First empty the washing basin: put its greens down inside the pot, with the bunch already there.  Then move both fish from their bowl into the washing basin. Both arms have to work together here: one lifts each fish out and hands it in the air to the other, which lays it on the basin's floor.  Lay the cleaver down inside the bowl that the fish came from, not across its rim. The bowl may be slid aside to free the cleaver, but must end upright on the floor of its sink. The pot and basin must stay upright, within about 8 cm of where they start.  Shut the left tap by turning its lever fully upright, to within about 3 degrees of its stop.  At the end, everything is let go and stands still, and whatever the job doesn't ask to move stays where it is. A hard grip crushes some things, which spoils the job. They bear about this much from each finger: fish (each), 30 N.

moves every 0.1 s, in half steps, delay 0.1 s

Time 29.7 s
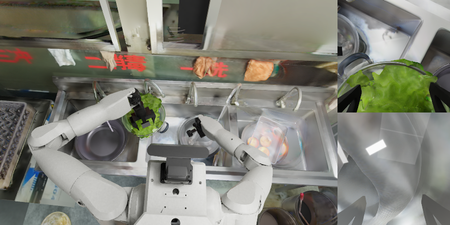C564 R559878392512599499457506590071e608780310 L470785369526589464412506453089e367728327

R492516496498500502495 L525474476479454487495
R492508498498500502495 L524482471477454487495
R492506496500498500491 L526484466477454485500
R494506496500498500491 L524484467477454485500
R494504496500500502491 L528484466479458477500
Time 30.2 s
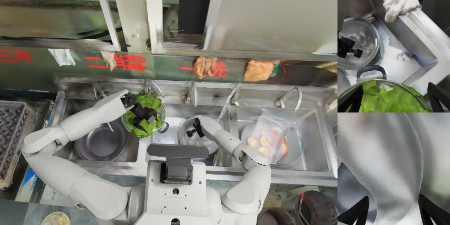C564 R559879392512599499457506590061e607781310 L478778365551578464437506423084e362728321

R494502500500500502491 L532480470484462471500
R494502500500498502491 L530484470490468465500
R496500500500498500491 L530488470494472460500
R498500500500500500491 L528490470495474456500
R498498500500500500491 L530490472497476456500
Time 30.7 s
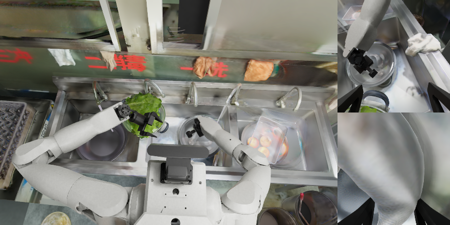C564 R558880392512599499457506590047e607781310 L489772359585549480470515406084e356730308

R500500500500500500491 L530490472497476456500e485524451
R502500500500500500491 L532490472497476456500e491530456
R502498500500500500495 L535488474497476454500e496532462
R502500498500500500495 L532490470497478454500e498532470
R500500500500500500495 L522498473496484468500
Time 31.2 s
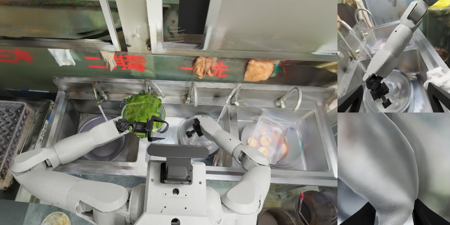C564 R558880392511599499457506590044e607781310 L496767356598518497493523403084e354734300

R500500500500500500506 L515504479495492484500
L508500492498498494500
L504494500
L500496498
hold
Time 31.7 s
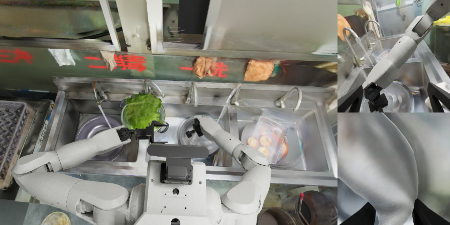C564 R558880392511599499457506590044e607781310 L498768352600507502501520402084e354738297

hold
R500482500
R500464500
R494440498500502502500
R500428494500504504500
R495414484505514512500
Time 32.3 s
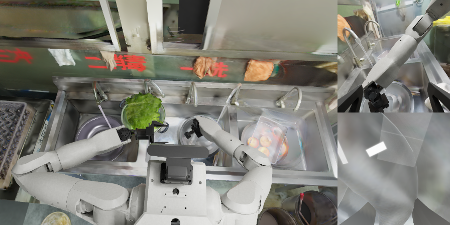C564 R555874389510599498455507589043e610780308 L499768352600507502501520402084e354738297

R484410473505522520500
R473408444504530530500
R467410422502534536500
R465408412498530540500
R465406420498526542500
